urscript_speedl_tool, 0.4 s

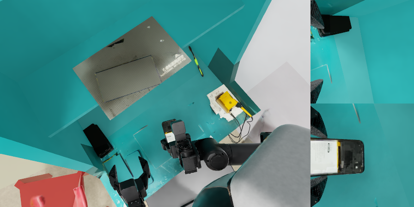R 88 1018 120, -11 90 42, 97 0 25, 72. L -109 895 18, -27 57 77, 95 1 33, 92. Camera 1083, 0 96 27, 100 0 0

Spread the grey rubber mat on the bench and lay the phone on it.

speedl(in_tool([0.171, -0.001, 0.119, 0.26, 0.25, -0.50]), a=5) # right
rq_move(111) # right
speedl(in_tool([0.000, 0.000, 0.000, 0.00, 0.00, 0.00]), a=5) # left
rq_move(0) # left
